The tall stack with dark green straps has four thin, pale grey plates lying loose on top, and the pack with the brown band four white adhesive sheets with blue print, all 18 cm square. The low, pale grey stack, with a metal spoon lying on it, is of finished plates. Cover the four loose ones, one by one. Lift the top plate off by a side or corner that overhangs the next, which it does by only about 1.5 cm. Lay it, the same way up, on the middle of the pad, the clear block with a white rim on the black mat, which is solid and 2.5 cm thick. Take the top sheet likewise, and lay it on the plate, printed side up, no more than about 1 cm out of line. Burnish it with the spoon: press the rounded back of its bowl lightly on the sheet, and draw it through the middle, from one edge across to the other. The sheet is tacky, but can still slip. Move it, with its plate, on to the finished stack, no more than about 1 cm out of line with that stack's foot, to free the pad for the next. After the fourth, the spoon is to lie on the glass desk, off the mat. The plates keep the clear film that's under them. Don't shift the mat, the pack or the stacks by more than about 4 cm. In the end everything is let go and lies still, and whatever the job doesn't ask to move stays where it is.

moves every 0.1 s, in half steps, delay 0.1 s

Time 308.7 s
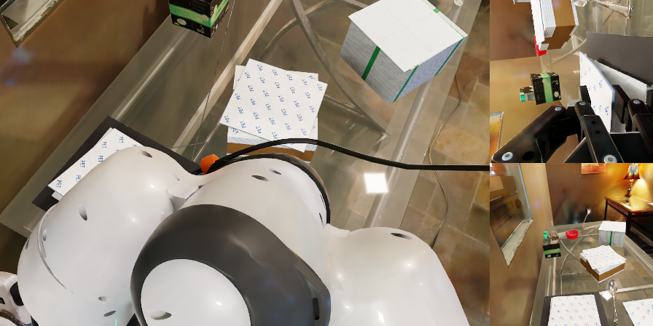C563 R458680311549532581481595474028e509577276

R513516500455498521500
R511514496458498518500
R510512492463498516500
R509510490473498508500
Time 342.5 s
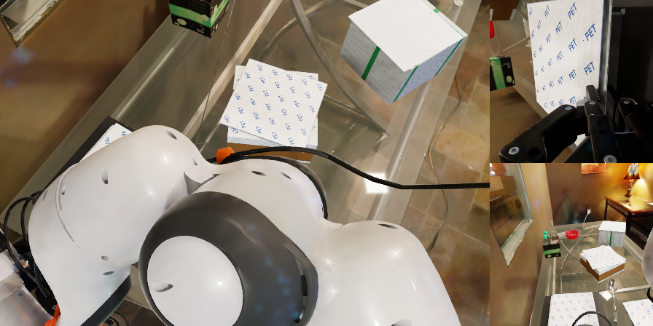C563 R441691322542553574474585454014e507583279

R501482497505500496490
R502470499512500491490
R503458501519500489490
R506452504523500487490
R508450505525500487490
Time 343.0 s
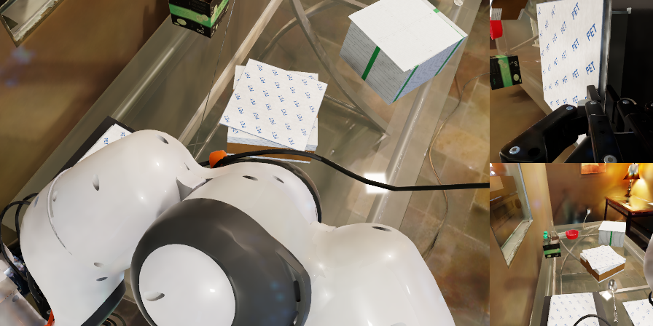C563 R441688321544547577477588459011e505584277

R510448509525500487489
R511446513527500486489
R514442516527502488490
R514440514522502490491
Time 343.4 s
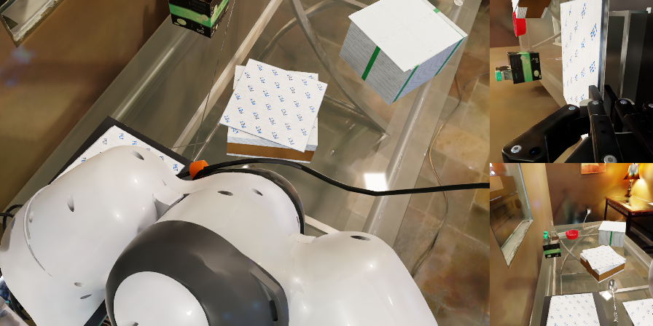C563 R441684322546537581483593467008e502584275

R513440512515502494492
R512438510510500498492
R512436510508500499493
R514442508506500498493
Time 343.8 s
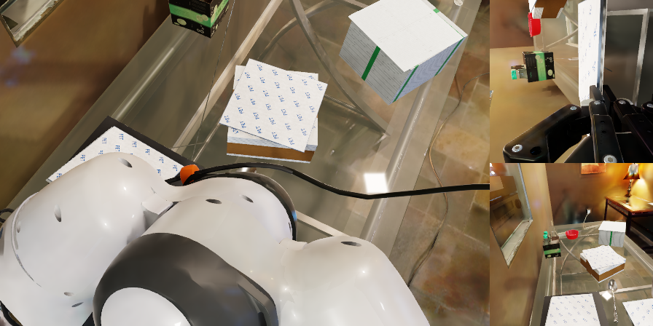C563 R441680323547532582485595472007e500584273

R515452505
R518462502
R519466499
R521468499
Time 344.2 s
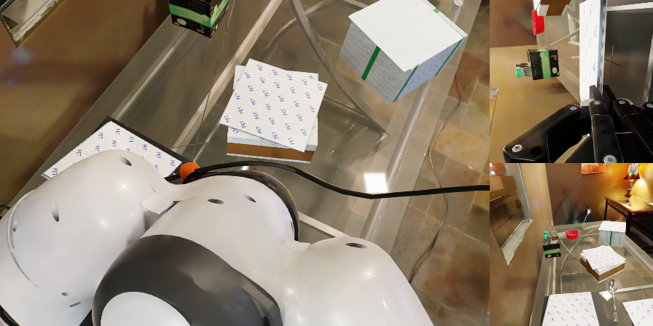C563 R440677323547531583484595473006e501582273

R521468499
R519472499
R516480498
R513488500
